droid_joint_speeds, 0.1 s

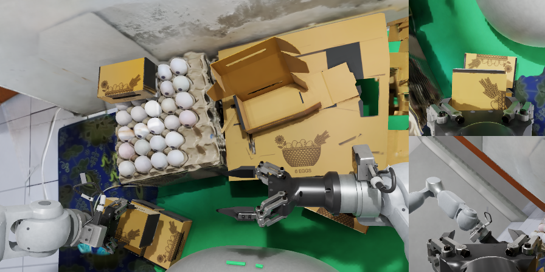R joints -44 48 -15 84 68 -19 -71, 334 6 417, -7 97 22, 67 21 -71, 97. L joints -49 -32 140 -118 -27 28 16, 232 338 193, -1 2 -100, -99 16 2, 88. Camera 317 -200 974, 18 40 -90, 9 -92 -39

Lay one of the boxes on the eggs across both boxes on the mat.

[0.00, 0.00, 0.00, 0.00, 0.00, 0.00, 0.00, 0.00, 0.64, -0.30, -0.35, 0.38, -0.06, -0.07, -0.22, 0.13]
